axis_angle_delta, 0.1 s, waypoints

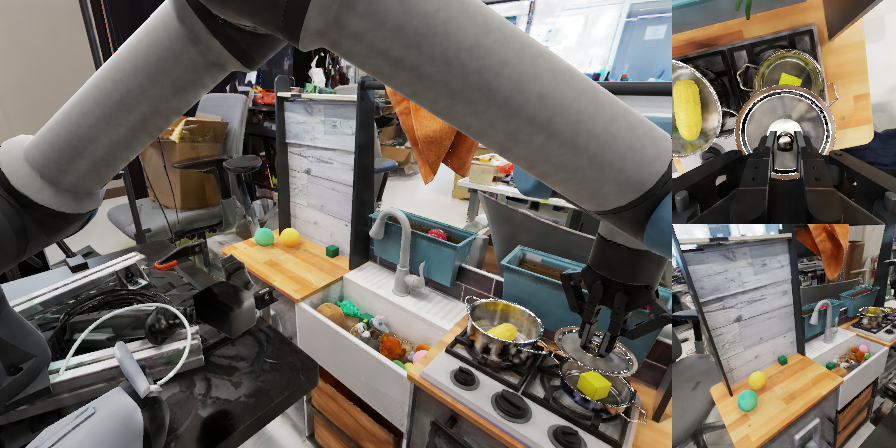R 653 -455 166, 0 0 -100, -18 -98 0, 15. Camera 108 -489 504, 63 68 -38, 73 -68 0

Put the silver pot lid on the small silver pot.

position: 0.3 -0.6 -0.2; rotation: 0.47 0.22 0.86 0.6; gripper: 0.0
